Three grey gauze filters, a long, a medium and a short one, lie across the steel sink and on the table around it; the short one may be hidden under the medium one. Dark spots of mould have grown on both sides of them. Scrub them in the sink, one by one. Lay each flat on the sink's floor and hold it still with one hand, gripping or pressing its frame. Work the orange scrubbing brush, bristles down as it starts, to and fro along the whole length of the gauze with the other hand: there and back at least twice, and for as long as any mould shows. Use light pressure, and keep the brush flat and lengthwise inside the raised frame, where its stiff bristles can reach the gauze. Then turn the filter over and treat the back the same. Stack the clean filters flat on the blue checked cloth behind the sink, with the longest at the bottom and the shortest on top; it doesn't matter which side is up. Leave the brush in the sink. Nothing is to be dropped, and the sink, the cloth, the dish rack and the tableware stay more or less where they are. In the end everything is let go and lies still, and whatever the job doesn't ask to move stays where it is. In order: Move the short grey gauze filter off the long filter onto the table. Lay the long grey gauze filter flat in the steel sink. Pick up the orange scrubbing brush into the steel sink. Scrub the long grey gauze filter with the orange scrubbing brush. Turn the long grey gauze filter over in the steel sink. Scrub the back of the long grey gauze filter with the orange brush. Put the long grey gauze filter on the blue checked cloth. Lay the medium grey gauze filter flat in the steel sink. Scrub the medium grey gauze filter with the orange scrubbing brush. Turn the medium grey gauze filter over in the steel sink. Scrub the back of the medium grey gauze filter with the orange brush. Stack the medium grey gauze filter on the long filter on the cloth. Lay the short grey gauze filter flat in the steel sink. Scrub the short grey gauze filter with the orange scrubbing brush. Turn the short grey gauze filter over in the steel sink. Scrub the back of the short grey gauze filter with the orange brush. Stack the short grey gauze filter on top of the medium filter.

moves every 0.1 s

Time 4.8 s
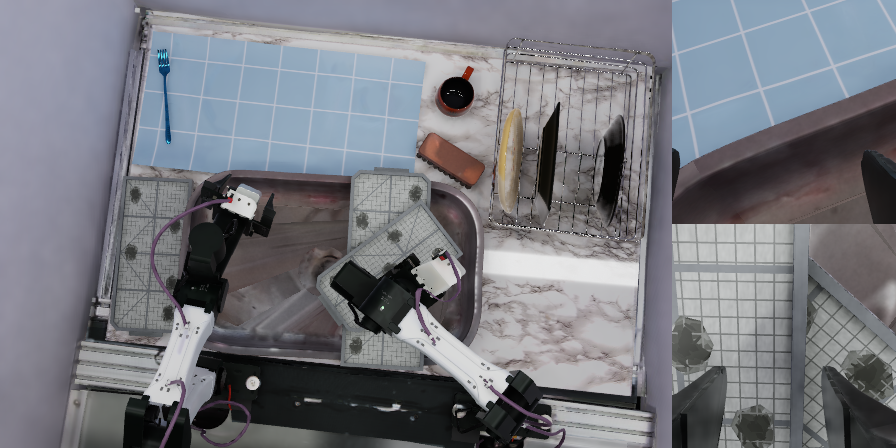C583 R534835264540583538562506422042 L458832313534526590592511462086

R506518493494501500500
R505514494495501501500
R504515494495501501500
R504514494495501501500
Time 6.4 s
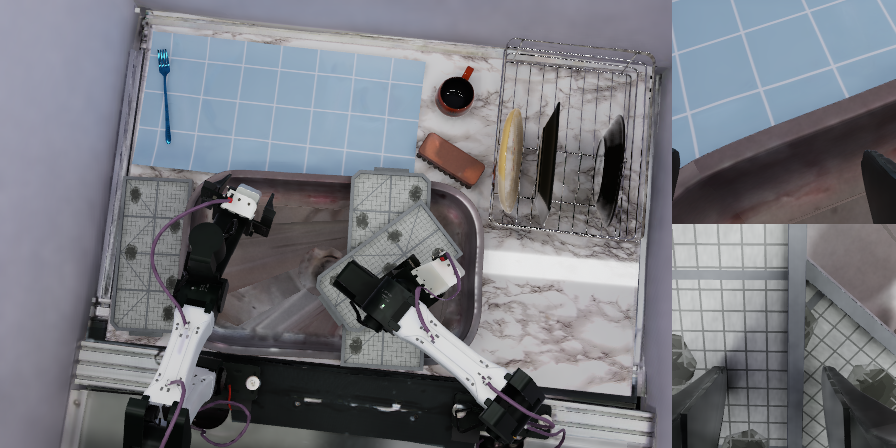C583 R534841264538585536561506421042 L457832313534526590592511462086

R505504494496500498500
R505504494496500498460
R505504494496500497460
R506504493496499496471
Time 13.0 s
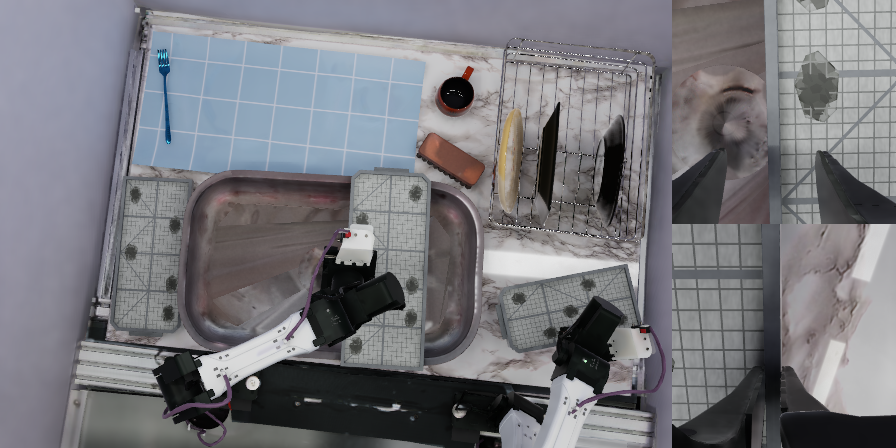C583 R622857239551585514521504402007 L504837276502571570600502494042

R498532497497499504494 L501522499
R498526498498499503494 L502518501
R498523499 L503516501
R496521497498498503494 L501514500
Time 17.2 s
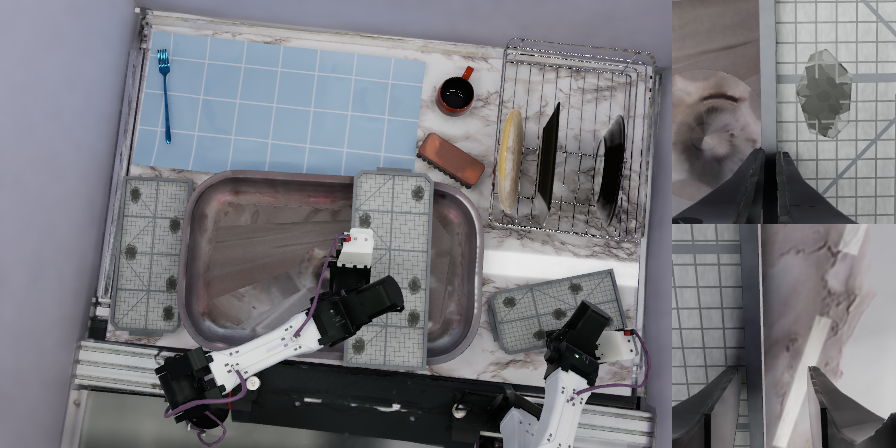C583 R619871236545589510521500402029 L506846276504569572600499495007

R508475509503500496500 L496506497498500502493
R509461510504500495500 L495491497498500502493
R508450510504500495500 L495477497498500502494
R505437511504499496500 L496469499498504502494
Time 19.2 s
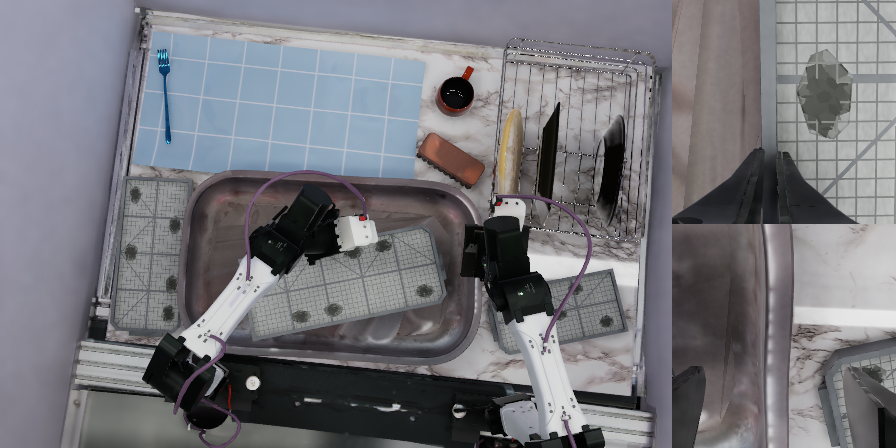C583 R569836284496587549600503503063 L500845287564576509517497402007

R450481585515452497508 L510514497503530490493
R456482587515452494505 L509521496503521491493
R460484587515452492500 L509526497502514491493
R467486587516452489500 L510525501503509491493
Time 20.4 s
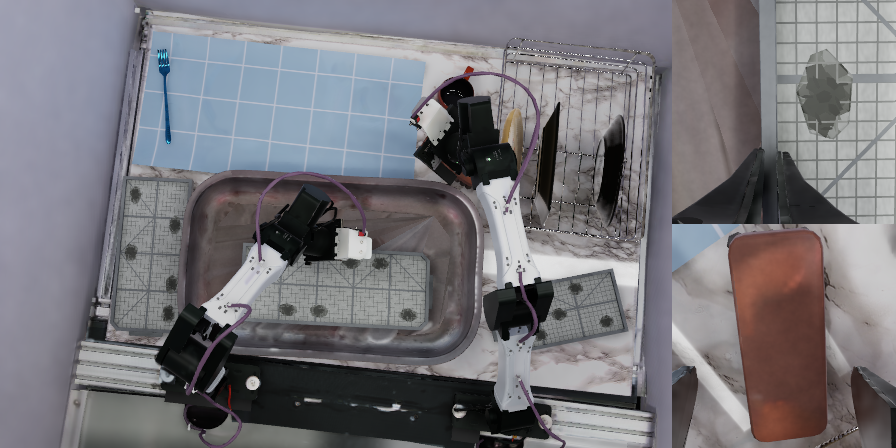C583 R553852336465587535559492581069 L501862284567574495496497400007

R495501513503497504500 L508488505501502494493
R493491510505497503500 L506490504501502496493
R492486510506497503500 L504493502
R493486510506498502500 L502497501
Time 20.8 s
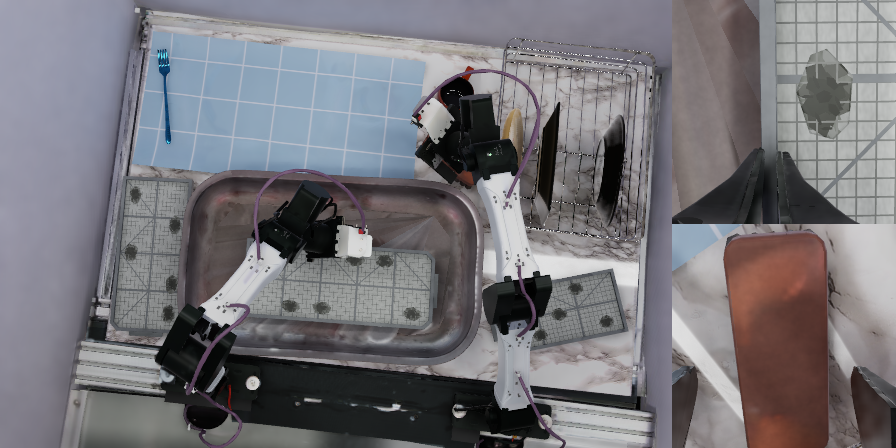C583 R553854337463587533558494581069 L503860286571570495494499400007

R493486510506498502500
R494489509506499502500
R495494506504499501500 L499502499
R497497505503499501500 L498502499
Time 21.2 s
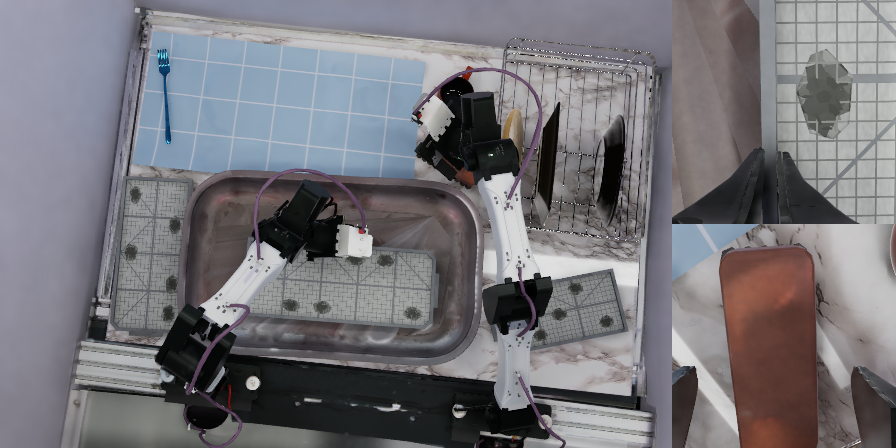C583 R553851338462585535557492582069 L503859286571570495494499400007

R498497504 L498502499
R500498503 L498502499
R500498502 L498502499
L498502499
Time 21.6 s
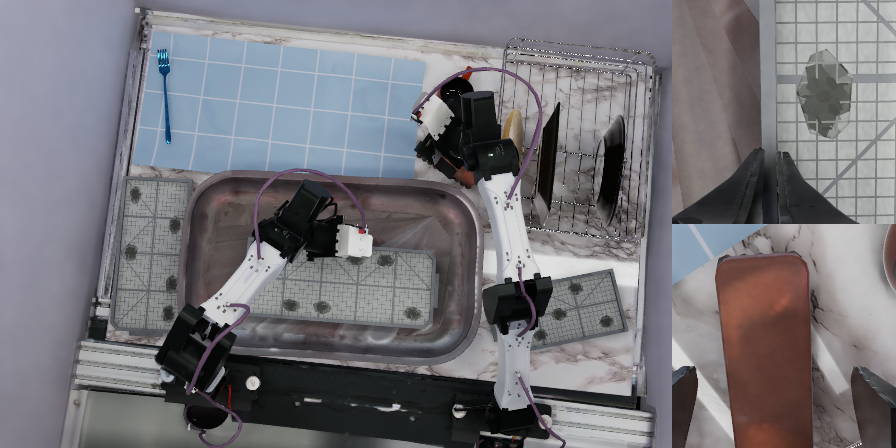C583 R552851339461585536557491582069 L503859286571570495494499400007

L498502499
L499501499
L499501499
hold
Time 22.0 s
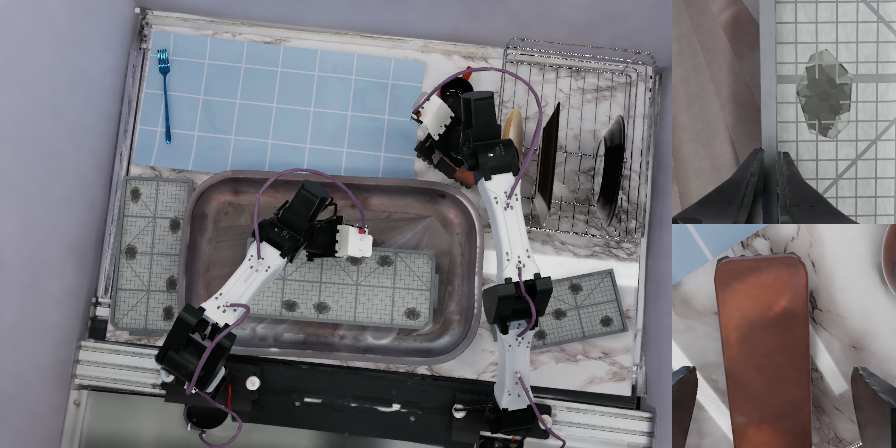C583 R552851339461584536557491582069 L503859286571570494494498400007

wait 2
R500508501499499500500 L501509501
R499517502498497501500 L502518502
R499525503496496502500 L502523503
R498533503495496502500 L502525503
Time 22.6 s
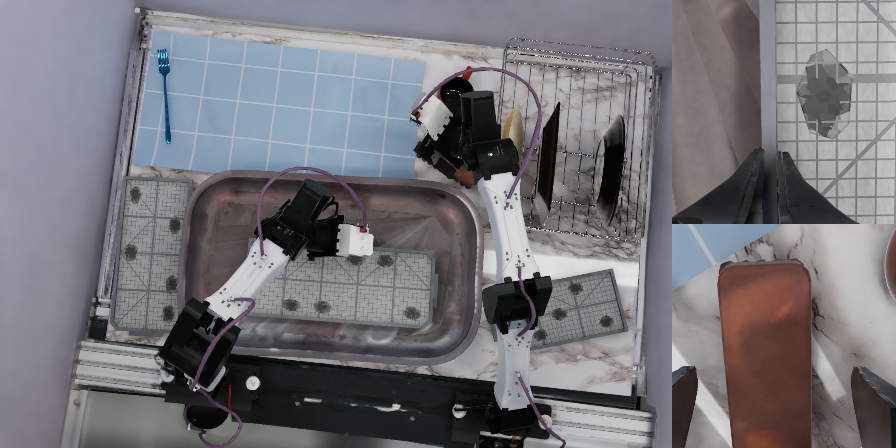C583 R551852340459584535555492583069 L503863286570571493494497400007

R500532503495497502500 L501518501
R502530501494499502500 L500514501
R503523502495500503500 L500511501503499499493
R503522502496500503500 L499512500
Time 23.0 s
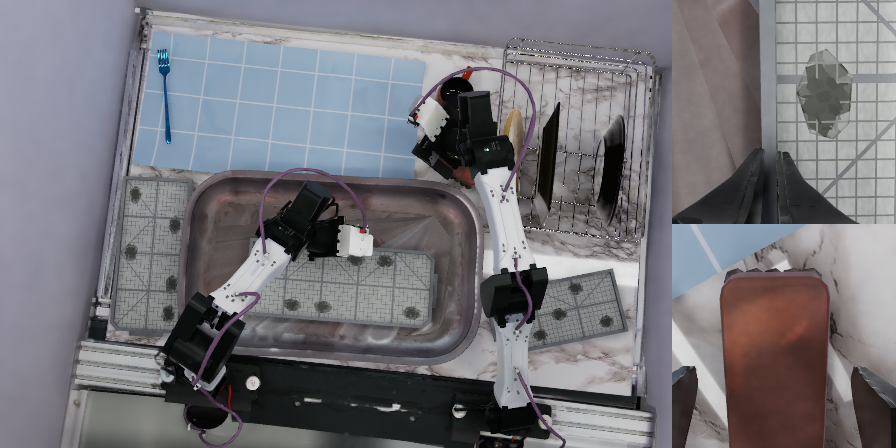C583 R551859340457585530553497585069 L503867286571571494494497400007

R503518502496500502500 L499511499
R503517501496500502500 L499510499
R502517500496500502500 L499509500
R503519498495500502500 L498511499
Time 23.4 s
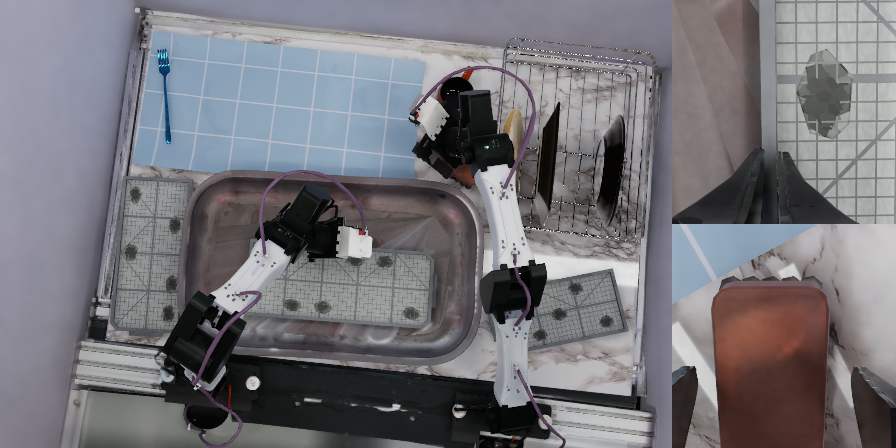C583 R550862340455584529553499585069 L503868286571570494494498400007

R503519498495501502500 L497511499
R503520498495501502500 L498512498
R503518498495501501500 L498510498
R503515498496501501500 L498508499
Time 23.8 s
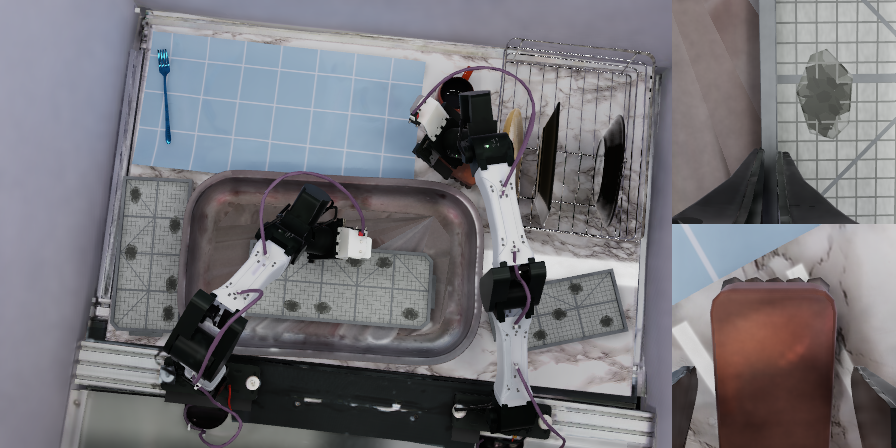C583 R550865340454584527553501585069 L503870286571570494494498400007

R503513499496501501500 L498507499
R503510499497501501500 L499506499
R504510499497501501500 L499506499
R504510497496501500500 L498506499
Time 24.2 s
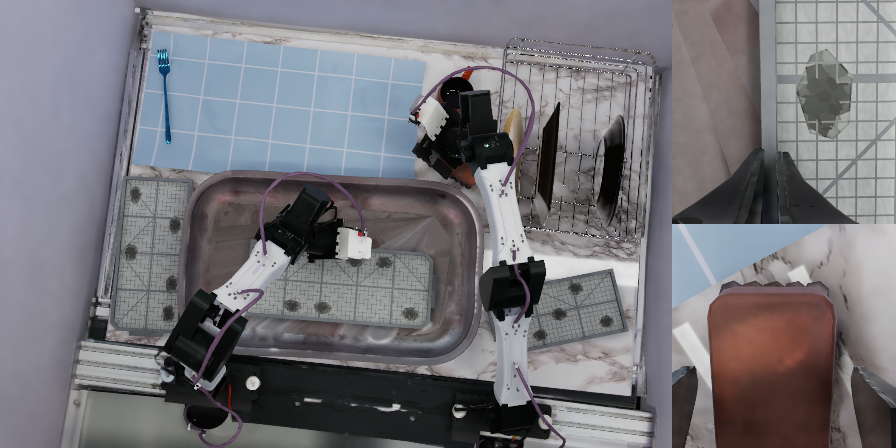C583 R550865341453584527553502585069 L503870286571570495494499400007

R504510497497501500500 L498506499
R503507497497501500500 L498504500
R501503497 L498504499
R500502497 L498504500
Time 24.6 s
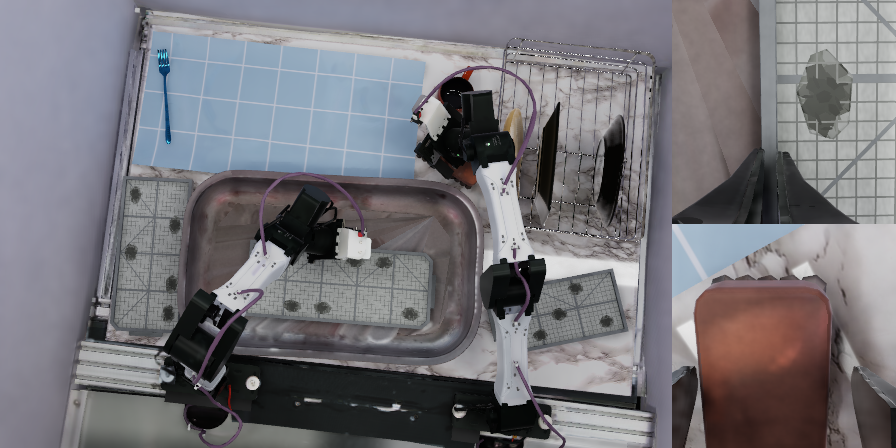C583 R552867340454585526553503585069 L503870286571570495494499400007

R499501497 L498504499
L498504499
L499504499
L499504499
L498504499
L498504500
L498504500
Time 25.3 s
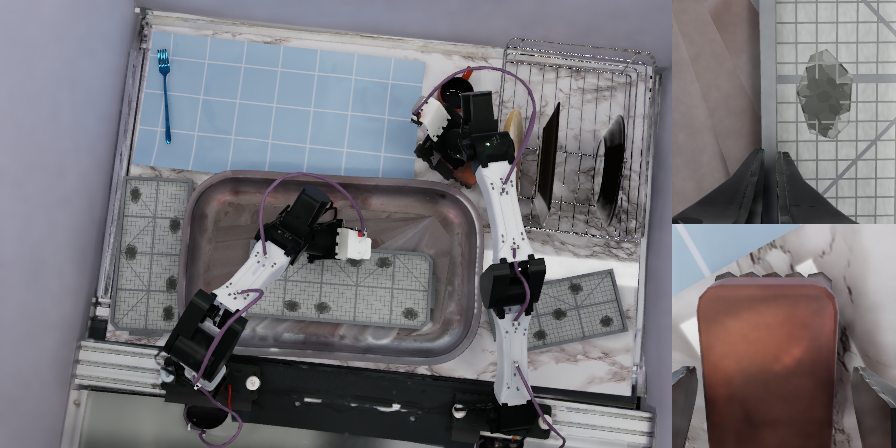C583 R552868340454585525553504585069 L503870286571570495494499400007

R499499500500500500460 L498504499
R499499500500500500460 L498504499
R499499500500500500460 L498504499
R500499500500500500460 L498504499
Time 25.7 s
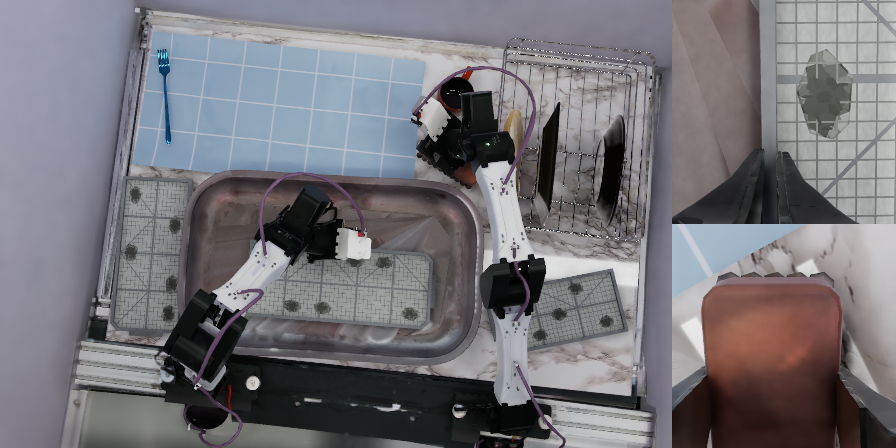C583 R552868340453585525553504585051 L503870286571570495494499400007

R500499500500500500460 L498504499
R500499500500500500460 L498504499
L498504499
L498504499
L499501500500499501523
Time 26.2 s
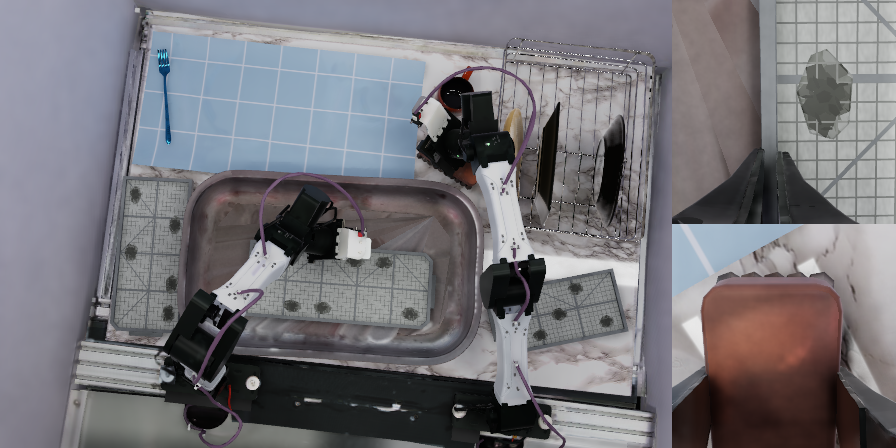C583 R552868339454585524553505585051 L503870286571570495494499400007

L500498500500499501523
R497490502503500498490 L500496500500499501521
R494480503506500497490 L499494500
R490467504509500495490 L499491501
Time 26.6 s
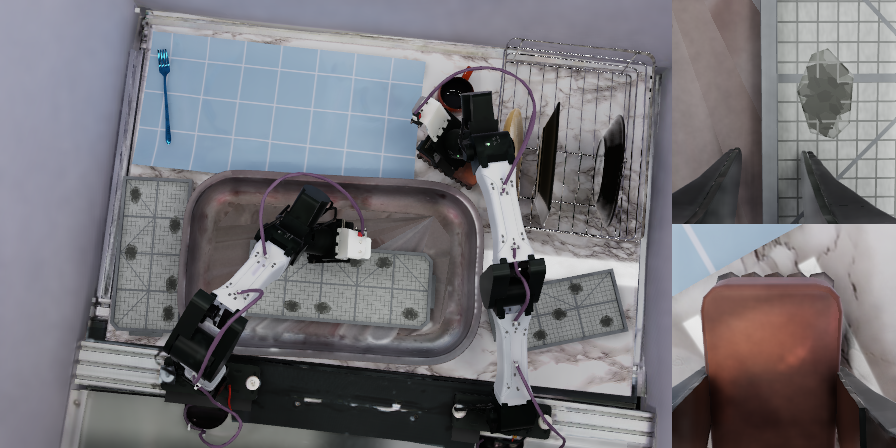C583 R552868339454585524553505584051 L503870286571570495495499400028

R487454504512501492490 L499488501
R484440504516500491490 L499483501
R482428504519500490490 L499479501
R487417502522501489490 L500464501
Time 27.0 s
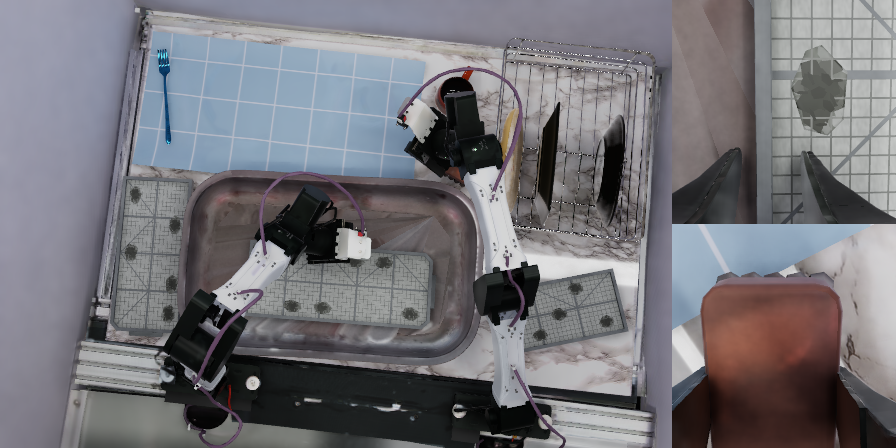C583 R546858339459586530551494586052 L503870285570571494495497400028

R494414500523502488490 L501451503
R498420496521502488490 L500446503502498500500
R498426495520501489490 L497449501501497500500
R491443486515497491490 L485467497496489505500
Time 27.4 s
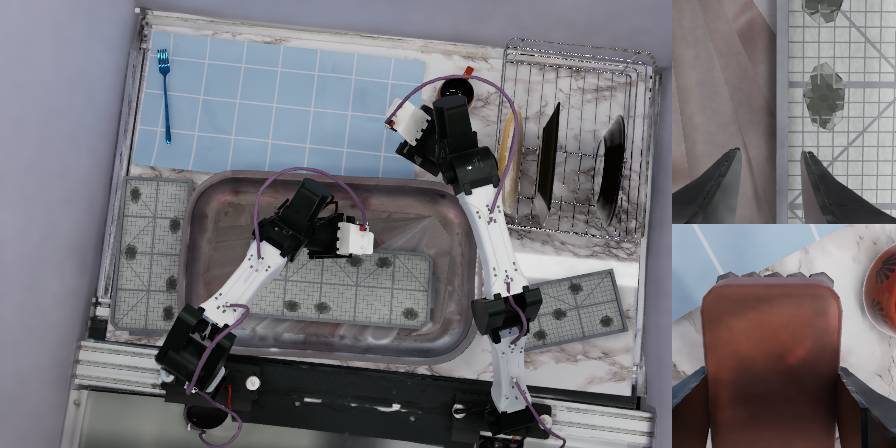C583 R542838337466583544550476583052 L504857287571570497496499400028

R485456477510493493490 L474482494492481509500
R474471463503487496490 L464491494489472512500
R464479454499482499490 L456495495488465514500
R457486446495478501490 L450500494486461516500
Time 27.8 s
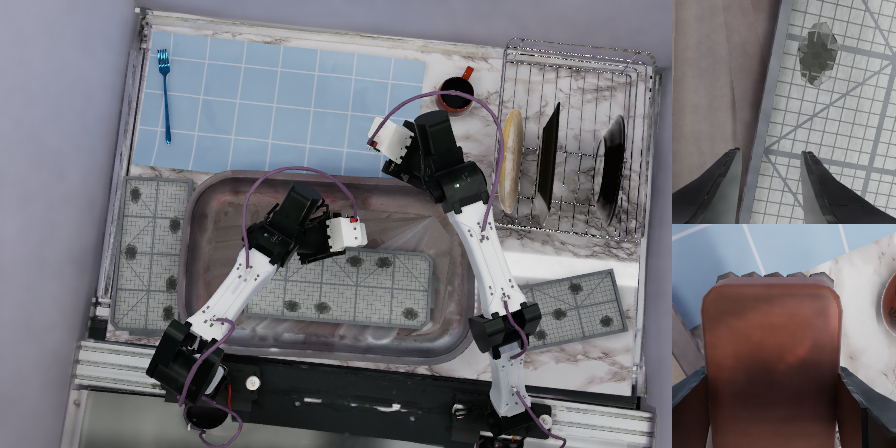C583 R533833327463584540540476588052 L495855286564577506519491402028

R452489441493475503490 L448503493485459517500
R451491440492474504490 L448504493485458518500
R452493439491475505490 L447505492484457518500
R461500447491478505490 L447504491485457518500
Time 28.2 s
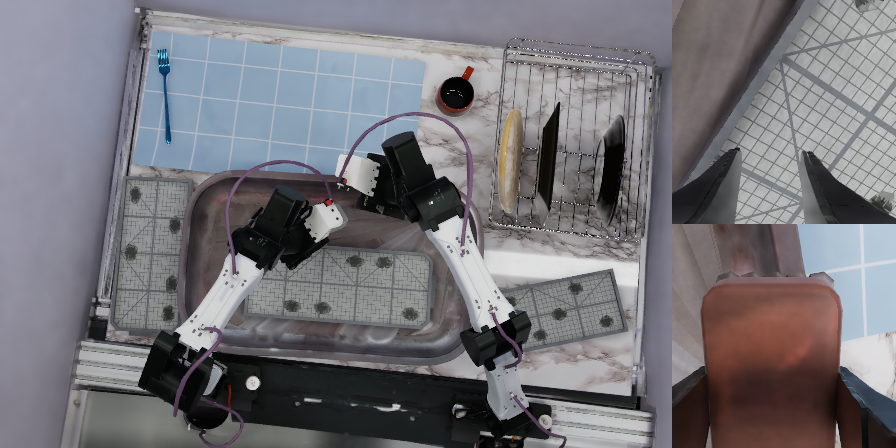C583 R518834311453586520519488597052 L482857285547587516556484419028

R468507454491481505490 L446503490485457518500
R480520467491487504490 L446503489485457518500
R488530477492491504490 L446502488485457518500
R493534487494494504490 L446502488485457518505
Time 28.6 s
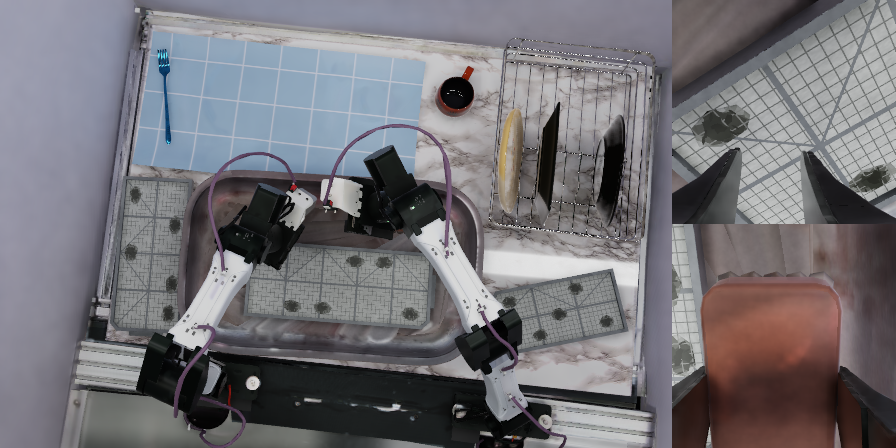C583 R513844299451587502509503600052 L468859283526595517585485450029

R493532495497496504490 L447501488485458518505
R492526502501496505490 L452500490487462517500
R493525505504497505490 L458499491488466516500
R495519504504497504490 L472497494492477512500
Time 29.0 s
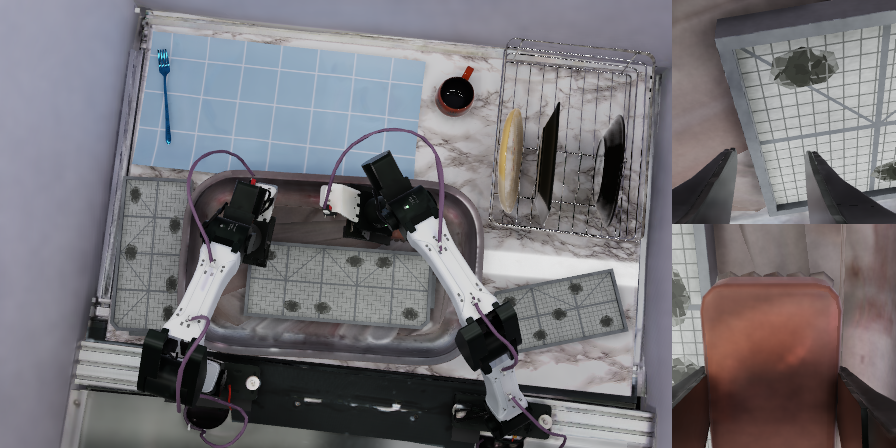C583 R512854297450586497508508599052 L456861280508599511599494485033

R496511504504497503490 L482494496495486509500
R495499506505497503490 L490493497497493506500
R496496505505497503490 L493493499499496504500
R497497503504498503490 L494493499499497503500
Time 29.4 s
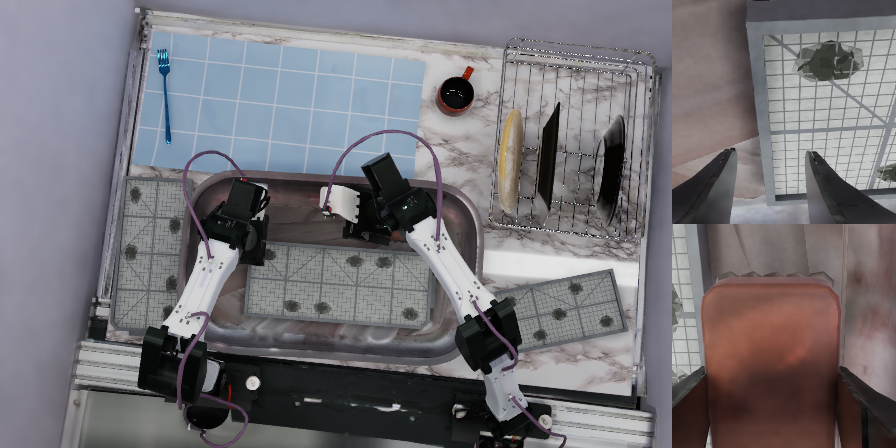C583 R511856298449586497507507599052 L454860280504600509600496492033

R497497503504498502490 L494494499499498503500
R498497502503498502490 L495494499499499503500
R499496500502498501490 L496496499
R500495500 L498498499
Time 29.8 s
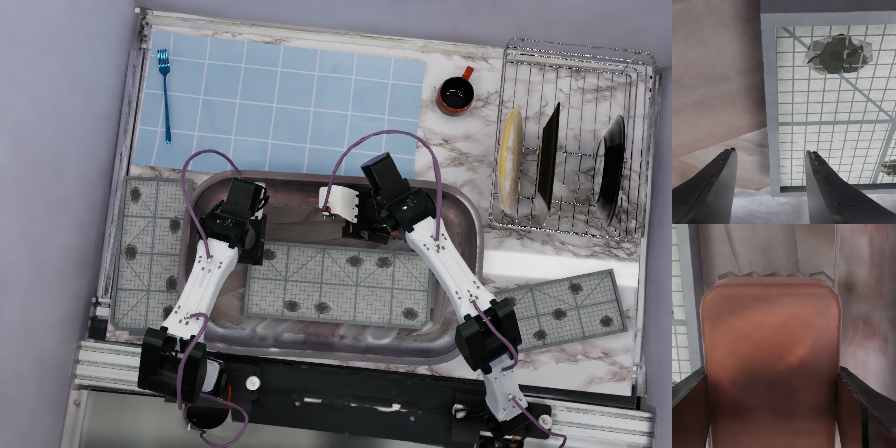C583 R510856299448585498505505600052 L453859279502600508600499494033

R500496499
R501496499
R501496499
R501495499
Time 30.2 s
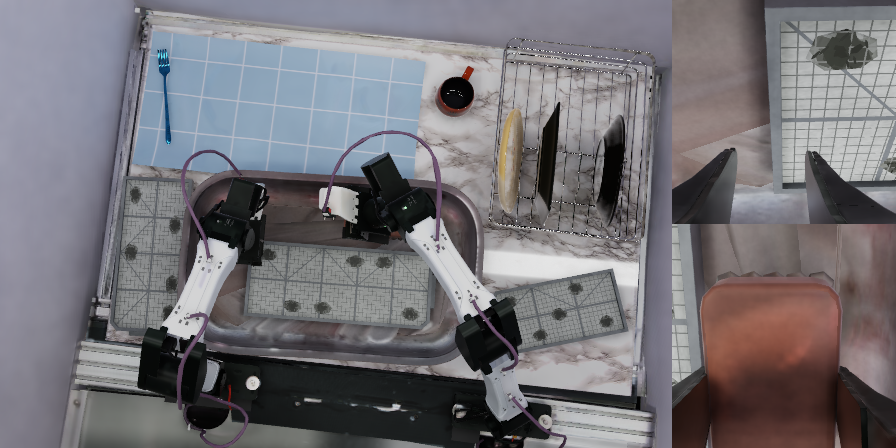C583 R510856299448585498505505600052 L452859279501600507600499494033

R500495500
R500497500
hold
hold
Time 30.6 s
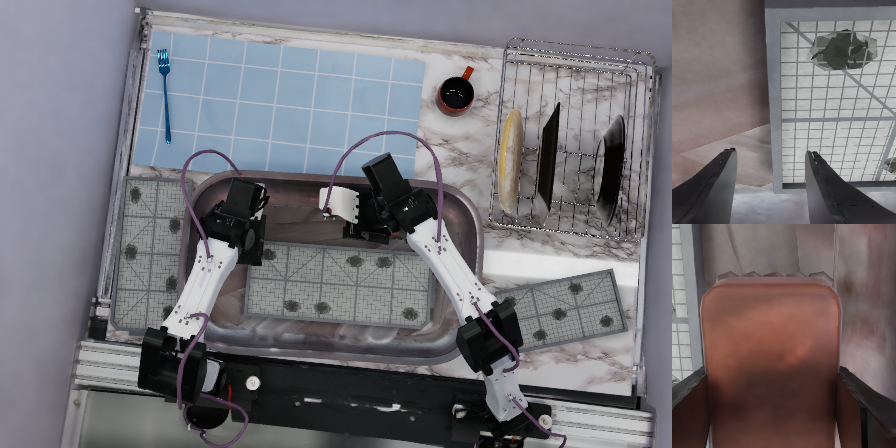C583 R510855299447585499505504600052 L452859279501600507600499494033

hold
R500509501
R500518502
R500525502
R500529503
R499527503
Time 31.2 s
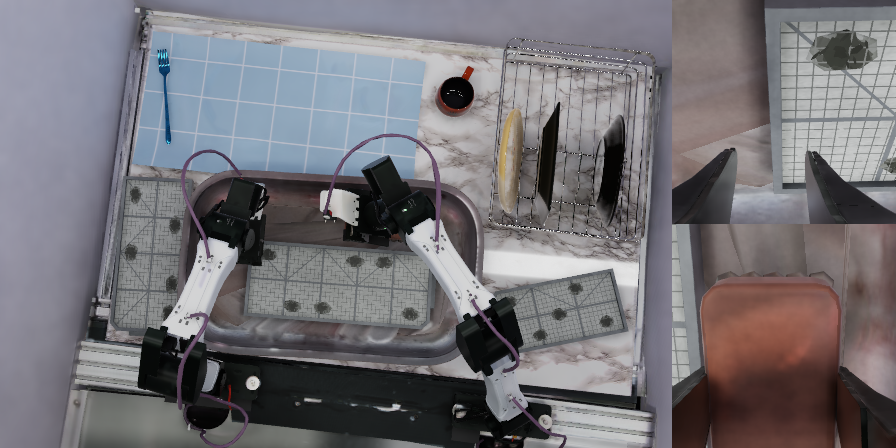C583 R511860298448585498505505600052 L452859279501600507600499494033

R498524504
R499524503
R499524503
R499522502 L500506500
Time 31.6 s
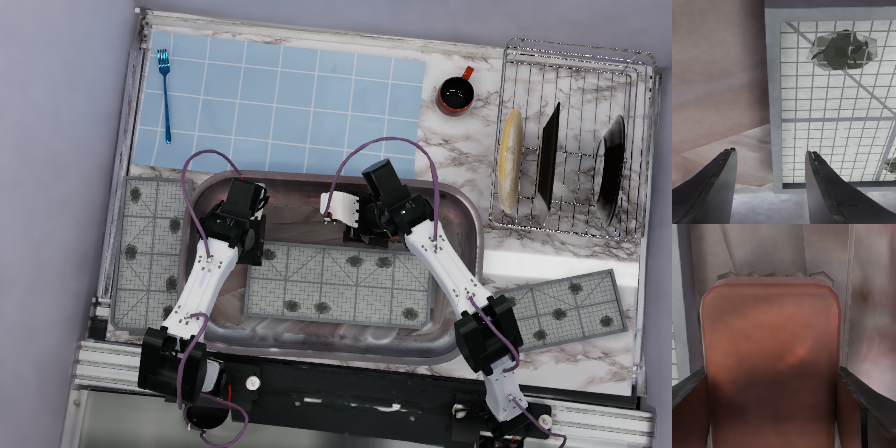C583 R511864298447585499505504600052 L452859279501600507600499494033

R500519502 L500511499
R500515502500500500518 L500516498501499500500
R500512502500500500518 L500521495
R501510502500500502518 L499526493
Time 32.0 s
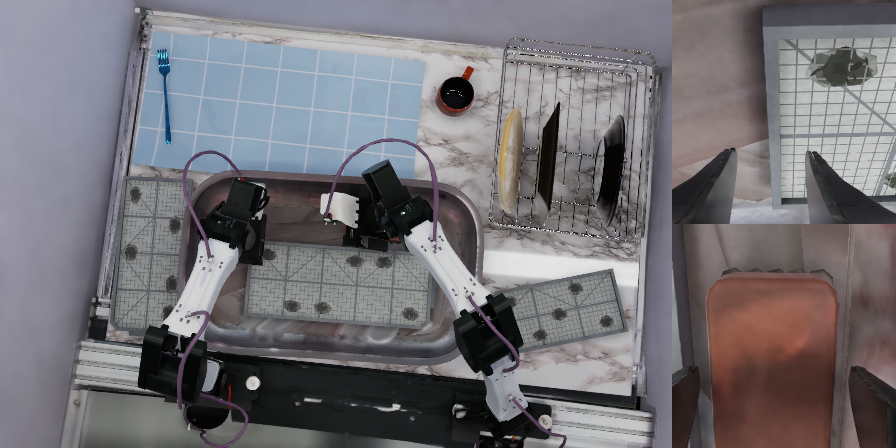C583 R510866298447584500505503600068 L453862280502600509600499494033

R503509501499500504500 L499529495
R504509500499500504500 L499523496
R507504502500501509500 L500521497
R509499503502501514500 L500519497
